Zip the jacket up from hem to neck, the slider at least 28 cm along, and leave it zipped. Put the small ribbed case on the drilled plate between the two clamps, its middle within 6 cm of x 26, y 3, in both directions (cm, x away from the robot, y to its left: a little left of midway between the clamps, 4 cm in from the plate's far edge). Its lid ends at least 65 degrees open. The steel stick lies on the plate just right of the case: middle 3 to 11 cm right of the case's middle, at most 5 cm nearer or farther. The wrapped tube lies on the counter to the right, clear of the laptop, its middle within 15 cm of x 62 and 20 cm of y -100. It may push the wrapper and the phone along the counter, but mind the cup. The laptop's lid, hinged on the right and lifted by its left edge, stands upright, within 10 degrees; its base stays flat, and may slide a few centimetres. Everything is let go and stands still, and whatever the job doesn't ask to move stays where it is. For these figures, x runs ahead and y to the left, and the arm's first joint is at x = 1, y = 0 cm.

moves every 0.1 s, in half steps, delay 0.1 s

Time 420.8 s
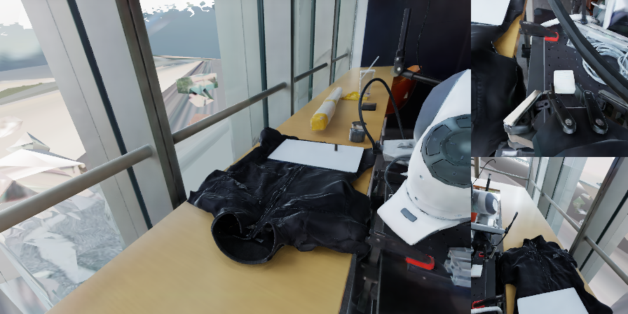C525 R591592347546571552584483448042e608434322

R484514493499508499490
R484514496499508499490
R487512496499506499490
R490510499
R494506500
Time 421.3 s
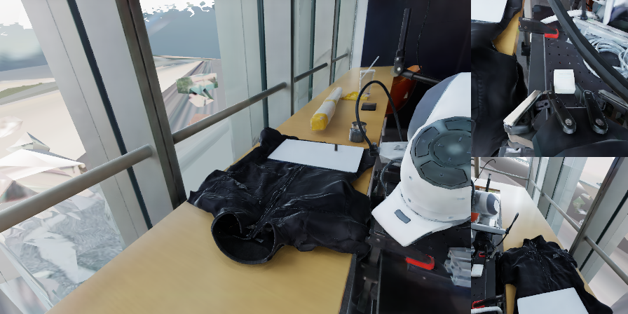C525 R590593346548572551582483446042e606435322

R497504503
hold
R503496503
R503494500
R503494500
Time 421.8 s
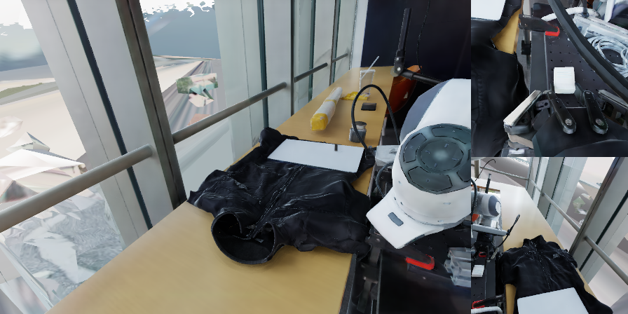C525 R589595346549572550582483445042e604437322

R503494500
R503494500
R503494500
R504494501
R503492500487502504490
R503492500475506509490
R501490499463508515490
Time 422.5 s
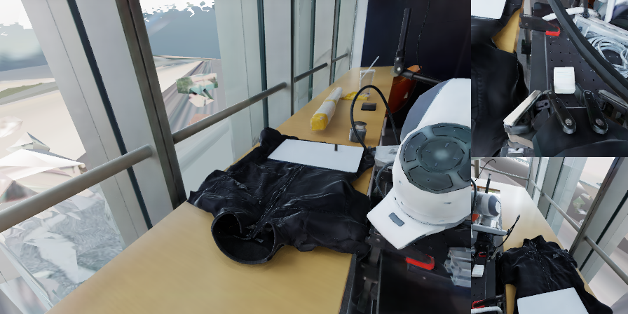C525 R589595346549573549582481446042e605436323

R501490501458510520490
R503490503456512522490
R504490501456512522490
R504490499458512523490
R504492499461510526490
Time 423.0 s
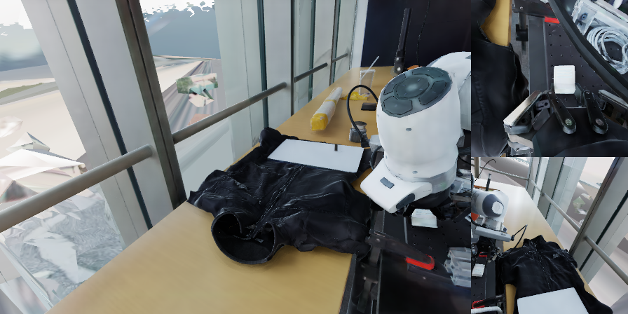C525 R588593346544586525580475446042e614431327

R504492499461510529490
R504494499464510529490
R504492501464510529490
R503494503464510529490
R501494504465510527490
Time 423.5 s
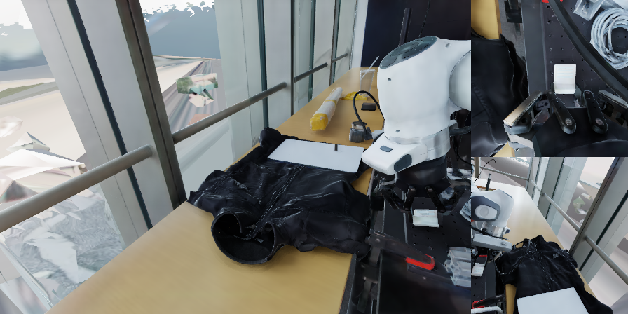C525 R588593345531595499580473447042e623428330

R501494504466510529490
R501494504468510527490
R503496506468510527490
R502496507469510529490
R503496506468510527490
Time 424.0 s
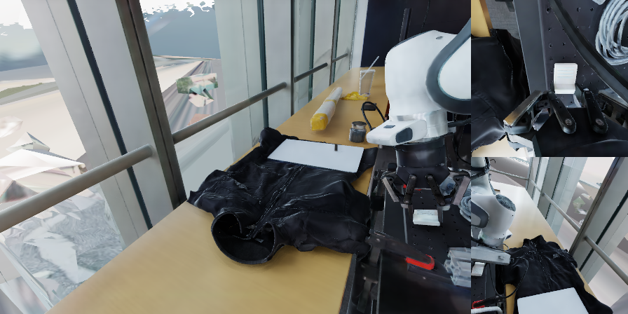C525 R588592345513596474581475446042e626427331

R501496504466508529490
R499496504466508529490
R496498507465510530490
R496500510465510530490
R494504511473508522490
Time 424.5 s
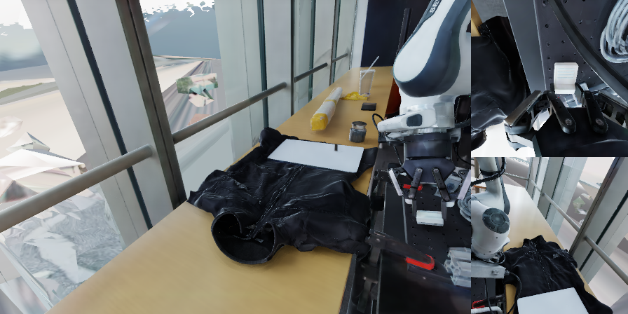C525 R589590345492588454582480447042e628427335

R494508511485504513490
R494510509492502506490
R493508504
R494508503
R496506504
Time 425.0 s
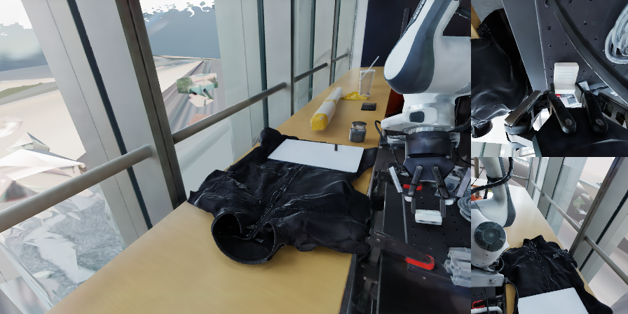C525 R589590346486585449583482447042e627428339

R497506506
R499506504
R500504503
hold
hold
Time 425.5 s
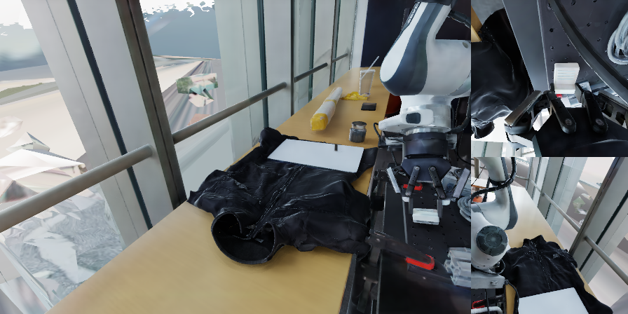C525 R589591347485584448582481446042e626429340

hold
hold
hold
hold
R500496500501500499520
R500496500501500499520
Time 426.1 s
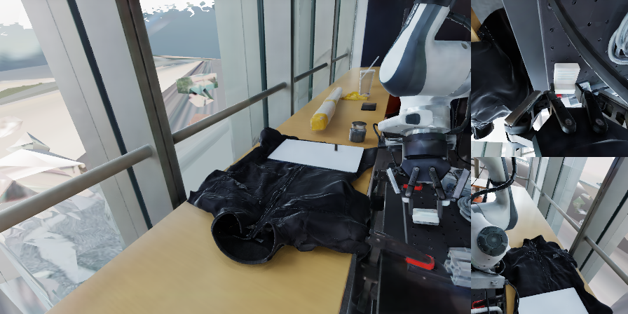C525 R589591346486584447582481446042e626429340

R497470509501500499520
R493444518501500499514
R491426550506498497500
R491416581511496497500
R496428599517496497500
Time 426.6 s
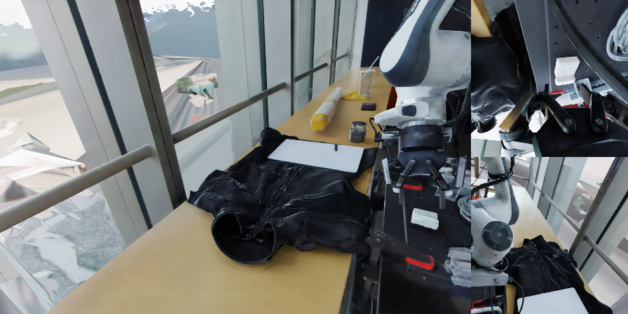C525 R587586350486585448583481448062e629427338

R501444602518496496500
R503460598517494494500
R507478565511496494500
R505484566511496491500
R504486573513494493500
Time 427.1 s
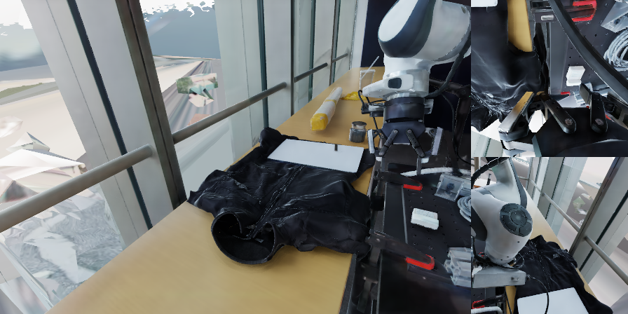C525 R585577368487590458585488448062e636425335

R503484589515492490500
R502488572513496493500
R502494578511496491500
R504500582511494491500
R501502596514494491500
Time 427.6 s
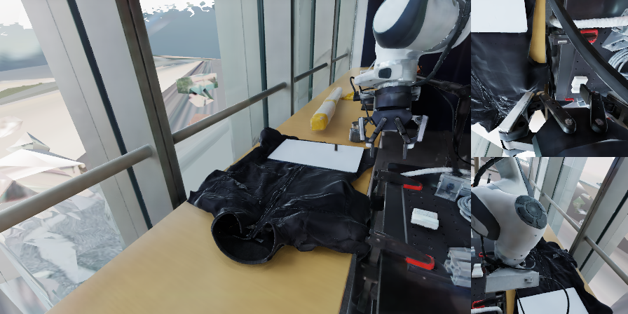C525 R585573380490593465586491450062e637425336

R500508606517494491500
R499512610517494491500
R499518613518492490500
R497524615518492490500
R496528616520492491500
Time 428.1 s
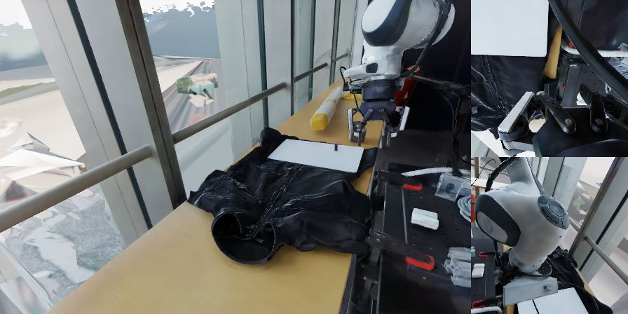C525 R584572397493596473588494453062e634427341

R494532617520492491500
R498528588515494493500
R498530588514492494500
R497530592514492494500
R497528606517490494500
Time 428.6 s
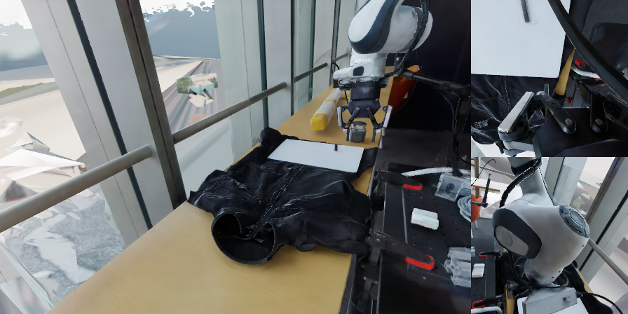C525 R583575412495598481589496455062e629431348

R497526586514492494500
R497528589514490494500
R496528593515490493500
R496528602518490493500
R495526585514492494500
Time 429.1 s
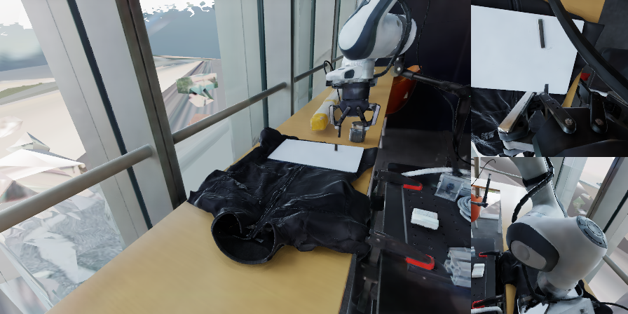C525 R583577426497599488590498457062e625435354

R497526578514492494500
R497524569513492496500
R498520565513492496500
R497518558511492494500
R498518551510492496500
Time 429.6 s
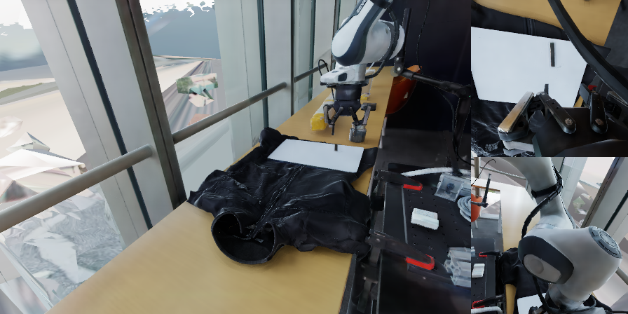C525 R582580437498600494591499459062e622439359

R498516545510492496500
R498516542510494496500
R499514538508494494500
R498514537508494494500
R498514537507494496500
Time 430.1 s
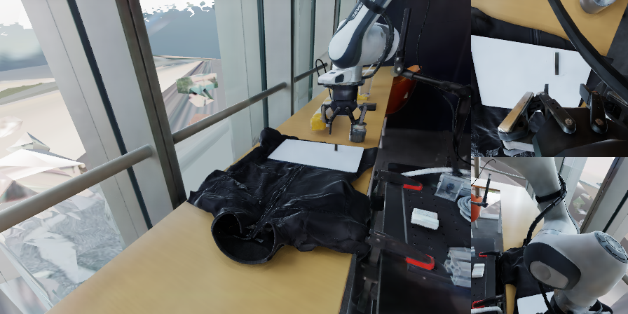C525 R582581442499600497592500460062e620441361

R499514530507494496500
R500512525507496496500
R500512520506496497500
R500510517506496497500
R500508517506496497500
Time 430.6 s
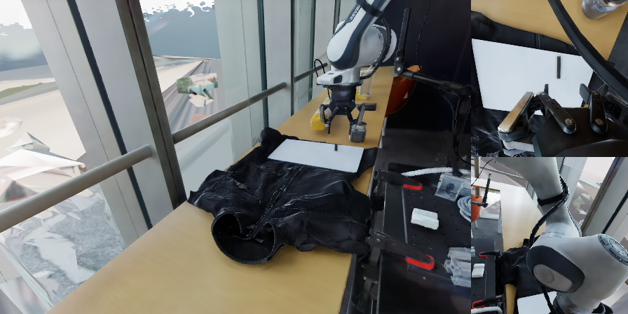C525 R582581444499600497592500461062e620442363

R499508516506496497500
R499508513506496497500
R499508510
R499504504
hold
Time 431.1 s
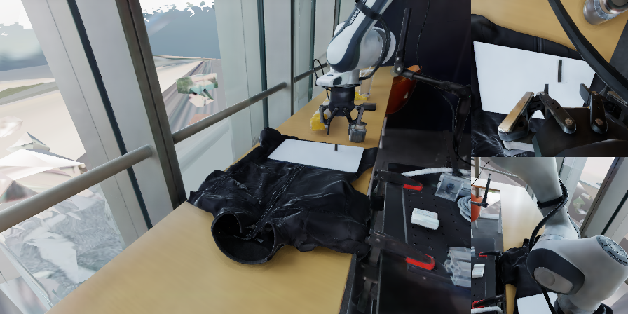C525 R582582447500600500593500463062e619443363

hold
hold
hold
hold
hold
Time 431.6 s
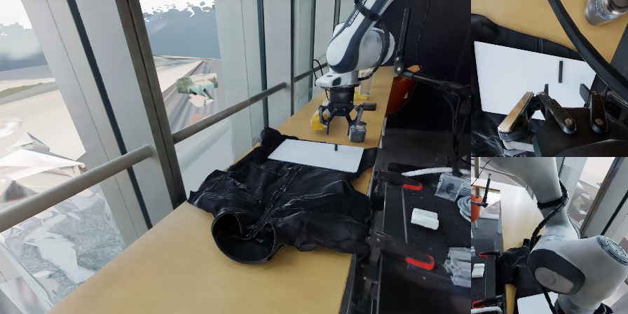C525 R581582447500600500593500463062e619443363

hold
R504522507500502500467
R507540513500502500467
R507554518500502500470
R506560517497502500480
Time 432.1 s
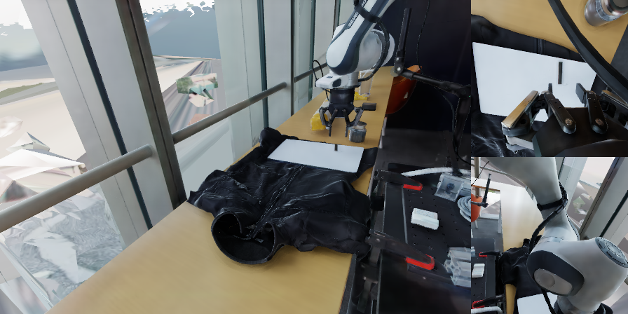C525 R582585447501600501593499463039e618444365

R503554517499500501490
R499546516
R494534511
R492528509
R492524506
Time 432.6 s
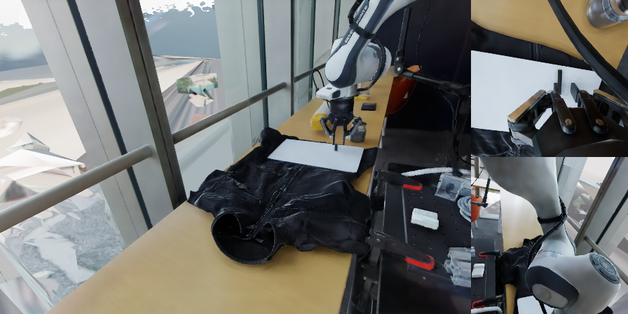C525 R584592449503600501593498463029e616449368

R490524504497500506500
R492524503497500506500
R492526503497500506500
R492520503497500506500
R492514503497500506500
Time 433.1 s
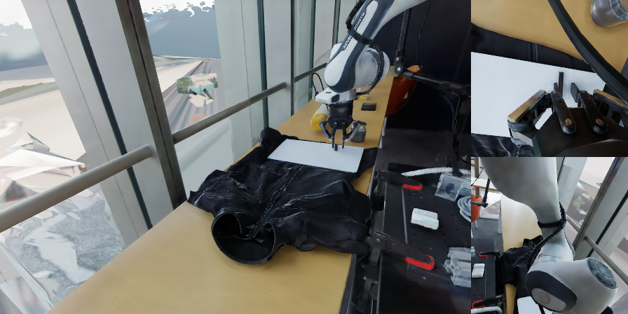C525 R584596449503600501593497463029e615450370

R492510503497500506500
R492506503497500506500
R493508502497500506500
R493508502497500506500
R493506502497500506500
